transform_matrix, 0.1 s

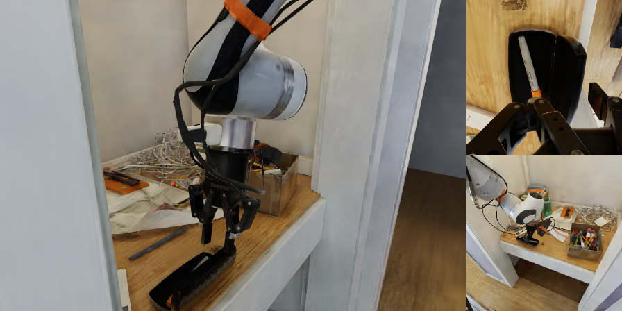R 527 66 85, -6 26 -96, -99 -11 4, 45. Camera 202 413 413, 60 -72 -33, -77 -64 0
matrix: 0.101 -0.993 -0.064 0.527 -0.960 -0.114 0.256 0.066 -0.262 0.035 -0.965 0.085; gripper: 0.045

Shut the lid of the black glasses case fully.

matrix: 0.067 -0.998 -0.016 0.509 -0.963 -0.069 0.260 0.066 -0.260 -0.002 -0.966 0.083
